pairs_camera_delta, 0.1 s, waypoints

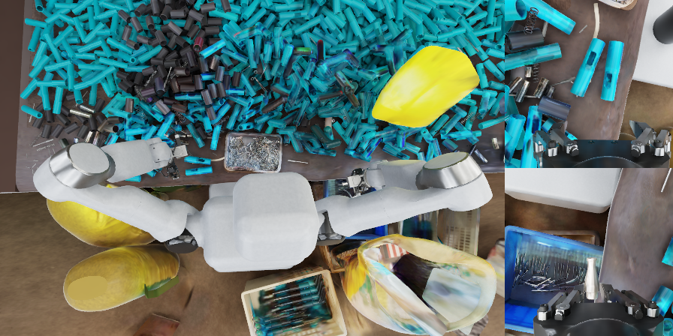R 426 60 1326, -1 12 99, -23 -97 12, 21. L -317 -12 1287, -1 12 99, 27 95 -11, 87. Camera 1407, 1 -12 -99

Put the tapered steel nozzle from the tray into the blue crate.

R: position x=+25 y=+28 z=+8 rotation rx=-0.1 ry=+0.2 rz=-0.7 grip=-21 | L: position x=+1 y=+0 z=+0 rotation rx=+0.1 ry=+0.2 rz=+0.5 grip=+1
